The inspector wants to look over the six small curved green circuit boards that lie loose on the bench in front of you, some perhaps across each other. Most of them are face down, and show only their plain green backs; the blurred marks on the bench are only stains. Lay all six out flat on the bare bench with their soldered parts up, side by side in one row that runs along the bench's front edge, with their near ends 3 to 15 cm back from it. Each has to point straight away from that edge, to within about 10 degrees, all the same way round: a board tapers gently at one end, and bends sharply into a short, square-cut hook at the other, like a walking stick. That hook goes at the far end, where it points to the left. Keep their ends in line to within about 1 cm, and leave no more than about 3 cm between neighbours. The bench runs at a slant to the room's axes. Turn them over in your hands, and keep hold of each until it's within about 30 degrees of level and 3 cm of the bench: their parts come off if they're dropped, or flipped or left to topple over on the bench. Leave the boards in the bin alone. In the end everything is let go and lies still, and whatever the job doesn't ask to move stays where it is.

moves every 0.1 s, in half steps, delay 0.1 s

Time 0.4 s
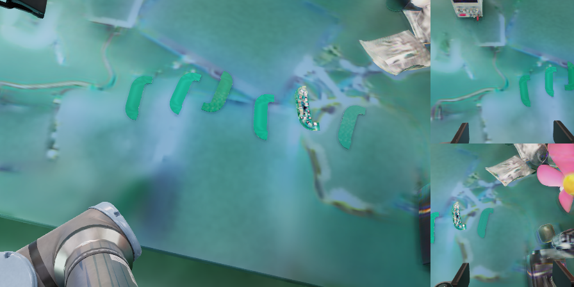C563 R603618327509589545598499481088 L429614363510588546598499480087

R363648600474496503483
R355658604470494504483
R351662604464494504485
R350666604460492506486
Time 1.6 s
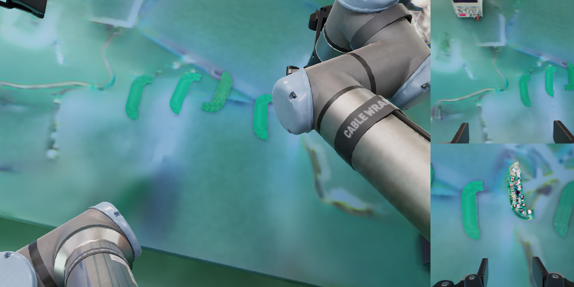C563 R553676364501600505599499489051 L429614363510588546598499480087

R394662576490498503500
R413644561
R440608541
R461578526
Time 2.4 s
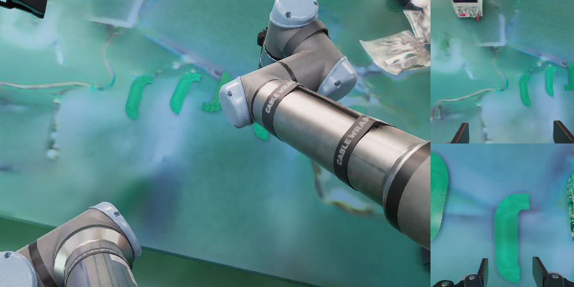C563 R537703376500600499599500490051 L429614363510588546598499480087

R496502502
R496500502
hold
hold
hold
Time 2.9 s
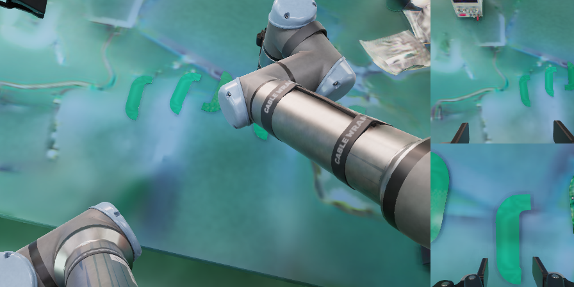C563 R536703376500600500599500490051 L429614363510588546598499480087

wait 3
R502506500
R500512500
R500528498500500500493
R500544498500500500493
R500554496500500498489
R500560496500500498489
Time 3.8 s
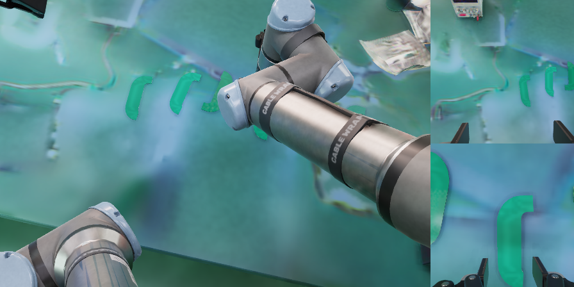C563 R536706376500600500599500490048 L429614363510588546598499480087

R502556496500500498495
R502552498
R502542498
R502534498
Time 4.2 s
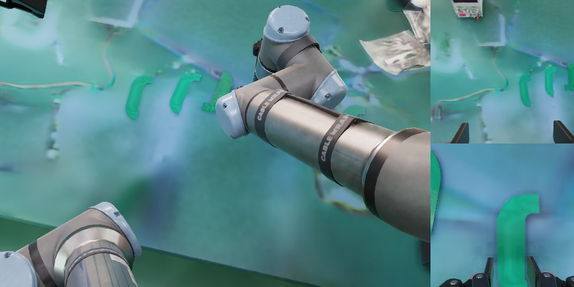C563 R535712376500600500599500490040 L429614363510588546598499480087

R502524498
R502516498
R502510498
R504506498
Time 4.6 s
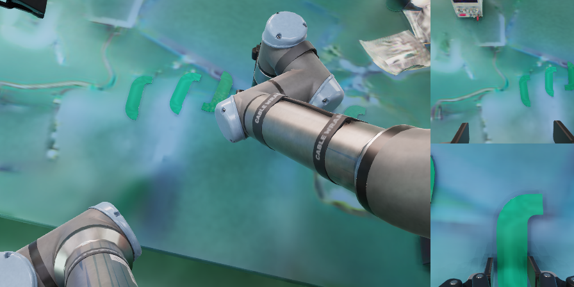C563 R535715376500600500599500490040 L429614363510588546598499480087

R504504498
hold
hold
hold
R502500500500500500478
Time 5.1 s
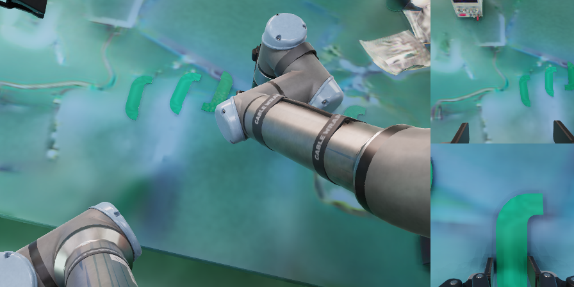C563 R536716376501600500599499490040 L429614363510588546598499480087

R502500500500500500478
R502500500500500500478
hold
R500500500500500500486
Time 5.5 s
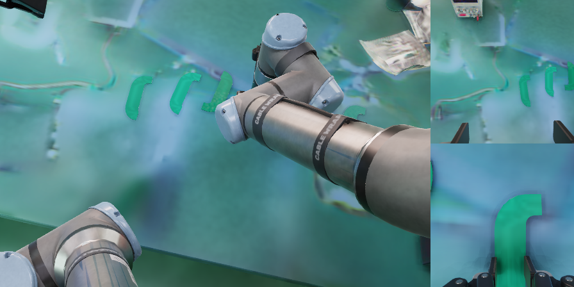C563 R536716376501600500599499490032 L429614363510588546598499480087

R500500500500500500486
R500500500500500500486
hold
R500488500 L508506502
R500478498 L516512503
R491436488507506514490 L553540509491506490500
R481394481512512527490 L585566515485512481500
R470372470527524559490 L619594519468524460490
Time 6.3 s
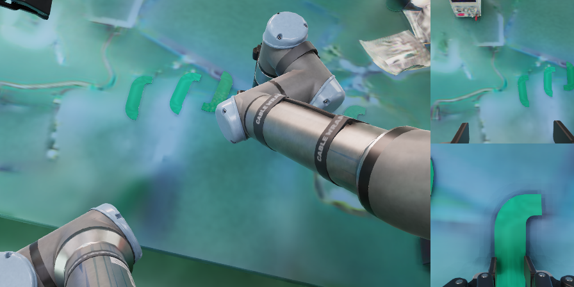C563 R536714376500600501599500489032 L431616364512588546598498480087

R464362464539534586490 L645610522453534441490
R462372460548542604490 L655616520438546421483
R462380460552546615490 L657612515427552410483
R466390458552546615490 L653604514421556402482
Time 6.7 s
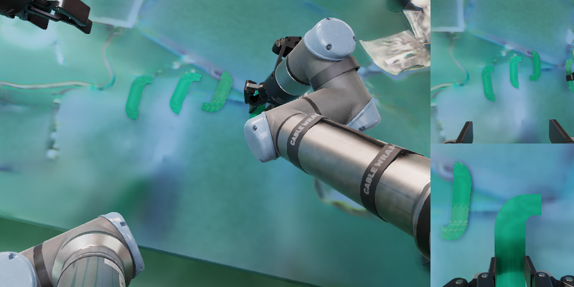C563 R531700372471594517592532479032 L447629366536589526591472470079

R468396458550544613490 L649596512418558398485
R469400454548542608490 L645590512416560394482
R469404450548540608490 L641588512416560394485
R465398442546540606490 L643588512416558394486
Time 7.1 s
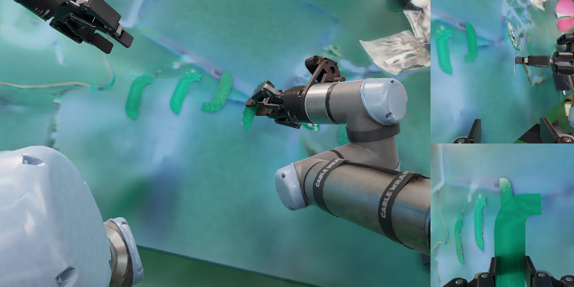C563 R527689369441569541565571475032 L465641367572568484561428467064

R462392432548540606490 L645590514416558394488
R456386422539534590490 L653596514420554400493
R451382413532526576490 L663602515425552406500
R460396422525518557490 L669606511440540425500
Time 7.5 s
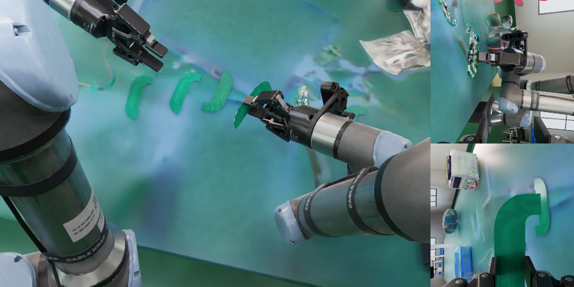C563 R523680364430539559535592481032 L483652369583521448517402488052

R470418436516512539490 L675610506453530445500
R482446459509506522490 L660596497468520466500
R491470478505502512490 L646580488481512481500
R495484490 L607554484489506491500
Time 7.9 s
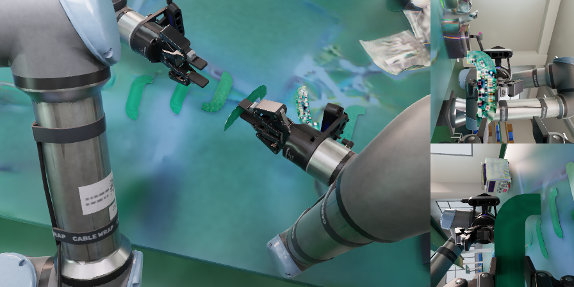C563 R519670356428520566516598487032 L503664370575487435490401509051

R498490496 L575532484496502494500
R498494498 L545518487
R498496498 L526508493
L514504495
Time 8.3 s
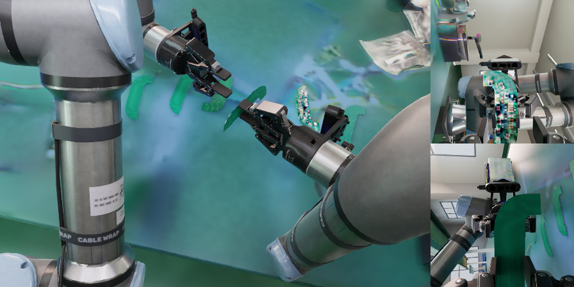C563 R518668355428519566514598488032 L513669368574483435487402512051

L506502498
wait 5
L504500496
L510498491
L523494481500502502500
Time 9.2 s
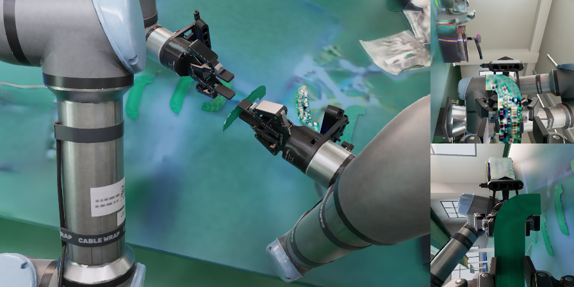C563 R518668355427518566514598488032 L515670368574482435487402512051

L534490468
L542486462
L546484457
L542486462502500502494
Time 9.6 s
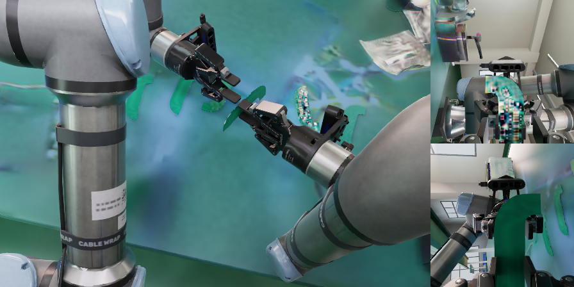C563 R518668355427518566514598488032 L518669364573482434488402512051

L536488466502500500494
L527490476502500500491
L517494483502500500491
L510494491502500500488
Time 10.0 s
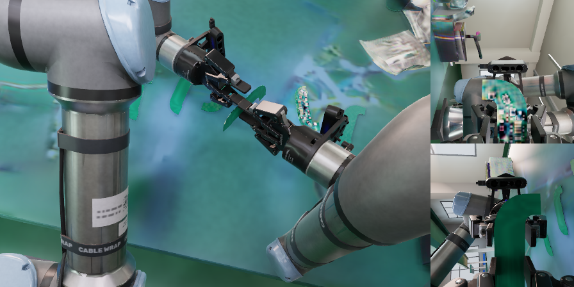C563 R518668355427518566514598488032 L523668360573483434488401512046

L506496496502500500490
L504496498502500500475
L502498500500500500475
L500498500500500500480
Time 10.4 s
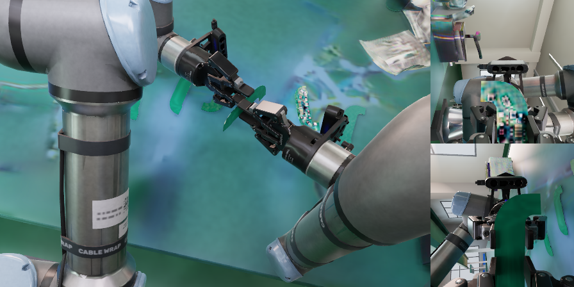C563 R518668355427518566514598488032 L524668359573483434488401512036

L500498500500500500483
L500500502500500500485
L500500502500500500485
R500498500500500500519 L500500502500500500485
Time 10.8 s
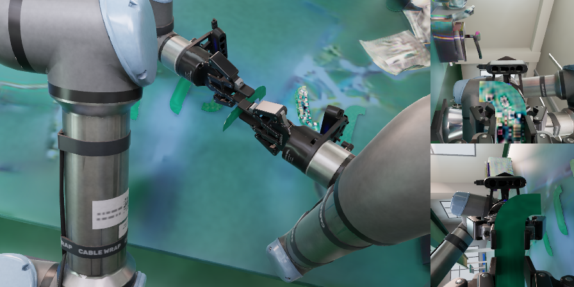C563 R518668355427519566514598488032 L524667359573483434488401512032

R500498500500500500519
R510498493500500500519 L490502509
R519498489500500500519 L481506513
R565504484498500496510 L446532507507498512490
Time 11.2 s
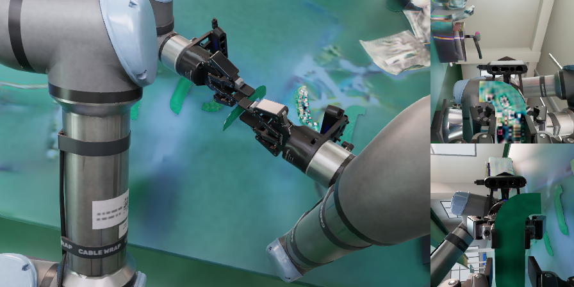C563 R518668355427518566514598488046 L524667360573483434488401511032

R609510482496500494500 L414556501513496523490
R644524494485496477500 L405576481529488552490
R663536505474492461500 L406586463542484576490
R657544515465488448500 L417588450554478599490
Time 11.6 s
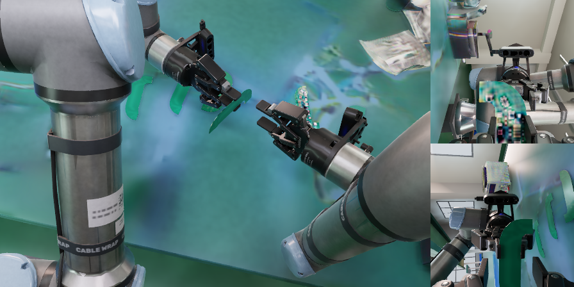C563 R529669354428523566518597486051 L516673359575494434497400506032

R647544520459484438500 L429588446562474613490
R635544523454482432500 L439586445569470624490
R630546525448480425500 L443586445575466632490
R636552529441476411500 L445590445582464640490
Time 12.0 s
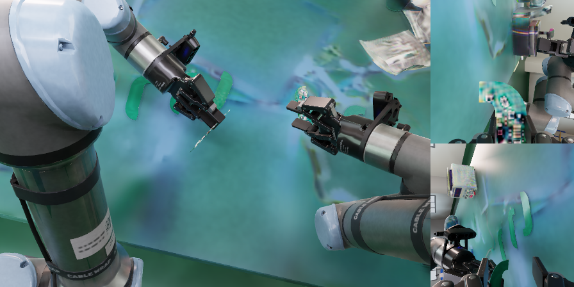C563 R546675357433547557540588474051 L507683353572539443538409485032

R646560532432474400500 L445592443586462645490
R666572539424470384500 L445602443588460643490
R685582544413466371500 L445606443590462639490
R701598549413464369500 L453608452574468610490
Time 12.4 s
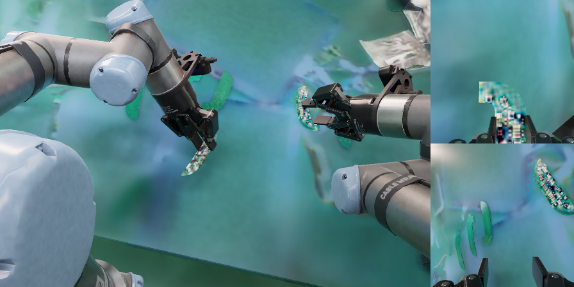C563 R558681362447574542564567462051 L501695344539587469582452468032

R713610552413464373500 L464604460558476579490
R695614545428468394500 L476582473539484548490
R666612539444474421500 L485564483522490527490
R616588526463482450500 L491542488511494513490
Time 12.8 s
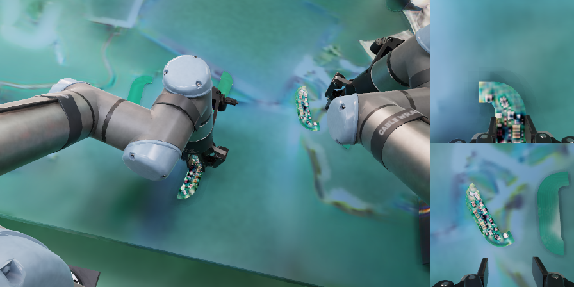C563 R578693369484598513588520457051 L497708339504600496596495471032

R571566516478490473500 L494526494504498506490
R538542508489494487500 L496514496
R520526503496498494500 L496508498
R510514501 L498504498
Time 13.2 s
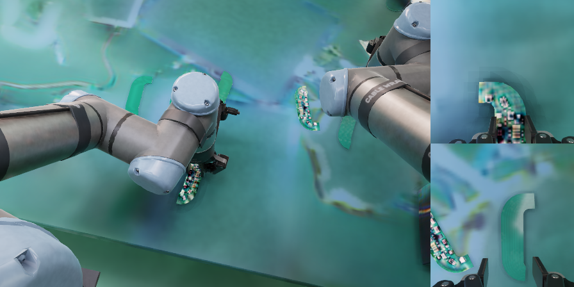C563 R589702371499600500592501462051 L496711338500600500596500472032

R506508500 L498504498
R504504500
R502504498
R502504498
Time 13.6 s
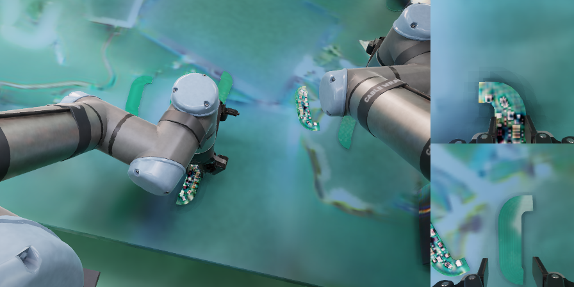C563 R590703371500600500592500462051 L496712338500600500596500472032

R502504498
hold
hold
hold
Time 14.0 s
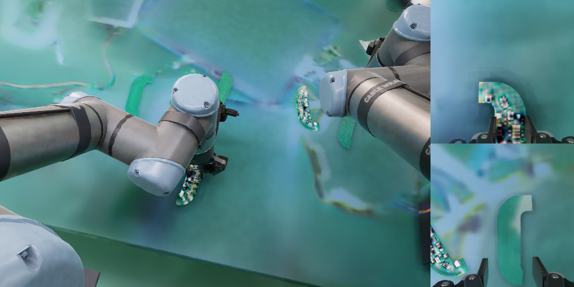C563 R590703371500600500592500462051 L496712338500600499596500472032

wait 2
R500504500 L500502500
R500510500 L500506500
R500528498498500500492 L500510502
R500544498498498500492 L502516502
R500554496498498500488 L502516500
R500560496500498500489 L500512500
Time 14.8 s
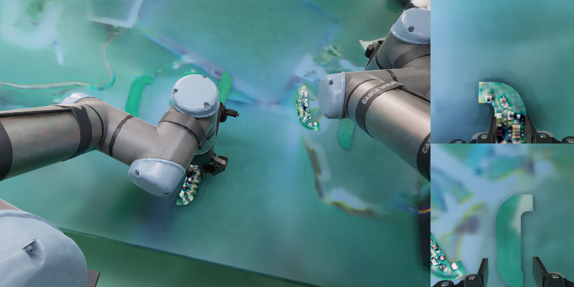C563 R590706371500600500592500462047 L496713338500600500596500472032

R500556498 L500508500
R500550498 L500506500
R500540498
R500532500
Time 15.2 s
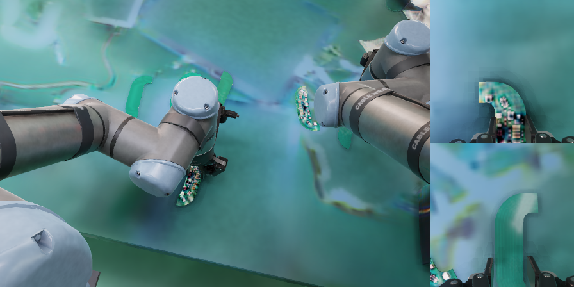C563 R590713371500600500593500462040 L496714338500600500596500472032

R500522500
R500514500
R500508500
R500504500
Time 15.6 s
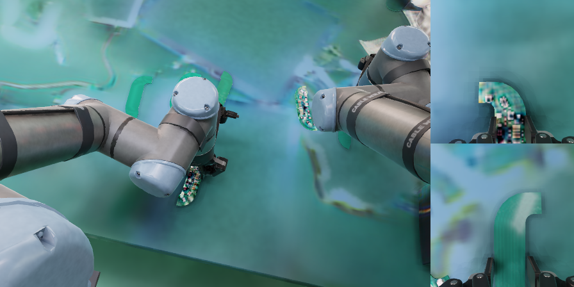C563 R590716371500600500593500462040 L496715338500600500596500472032

R500504498
R500504498
R500504498
R500504498
R500504498
R500504498
R500504498
R500504498
R500504498
R500504498
R500504498
R500502498498500500478 L500498500502498500514
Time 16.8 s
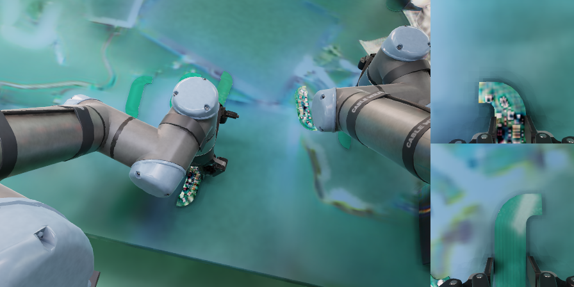C563 R590716371500600500593500462040 L496715338500600499596500472032

R500500498498500500478 L500498500502498500511
R500500498498500500478 L500498500500498500511
L500498500500500500511
R500500500500500500486 L500500500500500500509
